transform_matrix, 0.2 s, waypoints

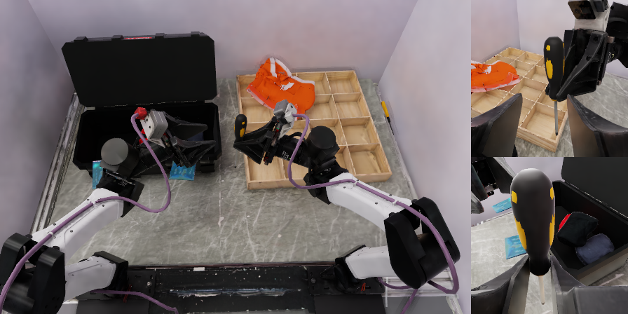R 288 -23 258, 36 93 9, 92 -35 -16, 22. L 274 62 306, 41 -88 23, -91 -40 7, 50. Camera -180 16 949, 52 -3 -85, -2 -100 2
right matrix: 0.116 0.924 0.364 0.288 -0.139 -0.348 0.927 -0.023 0.983 -0.159 0.088 0.258; gripper: 0.022
left matrix: -0.028 -0.913 0.406 0.274 0.244 -0.400 -0.883 0.062 0.969 0.075 0.234 0.306; gripper: 0.050

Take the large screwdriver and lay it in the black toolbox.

right matrix: -0.045 0.975 0.218 0.270 -0.226 -0.222 0.948 0.002 0.973 -0.007 0.231 0.293; gripper: 0.000
left matrix: -0.139 -0.957 0.255 0.259 0.351 -0.288 -0.891 0.042 0.926 -0.035 0.376 0.335
